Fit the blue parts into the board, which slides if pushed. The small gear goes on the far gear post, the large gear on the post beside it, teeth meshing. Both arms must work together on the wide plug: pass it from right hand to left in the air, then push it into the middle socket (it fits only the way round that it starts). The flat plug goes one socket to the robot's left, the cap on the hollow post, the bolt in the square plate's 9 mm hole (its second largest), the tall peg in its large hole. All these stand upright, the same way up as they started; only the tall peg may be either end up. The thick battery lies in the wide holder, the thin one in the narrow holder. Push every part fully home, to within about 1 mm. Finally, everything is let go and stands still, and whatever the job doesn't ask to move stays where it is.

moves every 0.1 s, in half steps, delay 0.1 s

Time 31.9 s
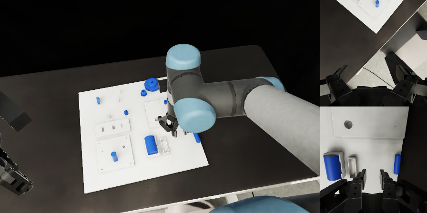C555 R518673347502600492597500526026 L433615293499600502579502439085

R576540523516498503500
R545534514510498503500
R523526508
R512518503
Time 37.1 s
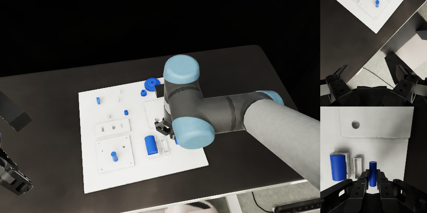C555 R511674344500600500597500525013 L433615293499600502579502439085

R457540484
R474530496
R486518501
R494508501
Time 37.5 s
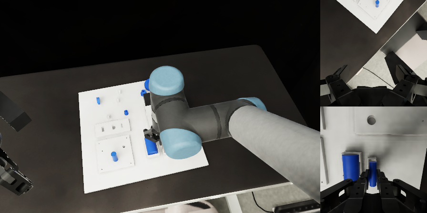C555 R504679341500600500597500524013 L433615293499600502579502439085

R496504502
hold
hold
hold
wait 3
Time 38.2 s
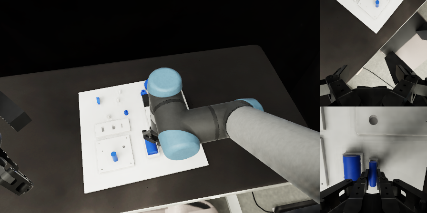C555 R504680341500600500597500524013 L433615293499600502579502439085

hold
R502500500
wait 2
R502502500
hold
R502504500
R502504500
R500506498
R500506498
R500506498
R500508498
R500508496
R500508496
R500506498
R500504498
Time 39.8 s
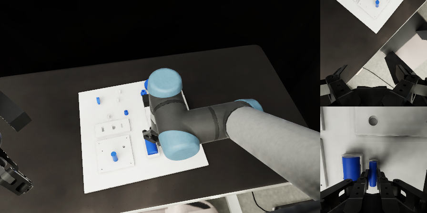C555 R504681341500600500597500524013 L433615293499600502579502439085

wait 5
R500502500
R500504500
R500504500
hold
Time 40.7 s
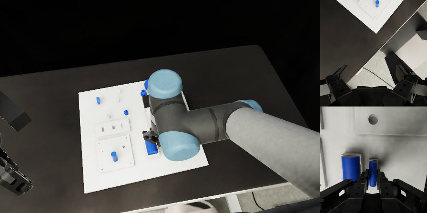C555 R504681341500600500597500524013 L433615293499600502579502439085

hold
hold
R500502500500502500514
hold
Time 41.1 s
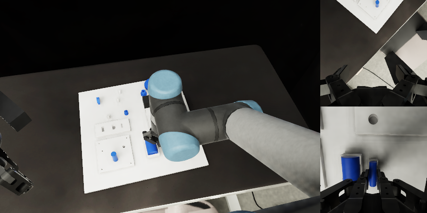C555 R504682341500600500597500524013 L433615293499600502579502439085

hold
hold
R500500500500500500494
R500500500500500500489
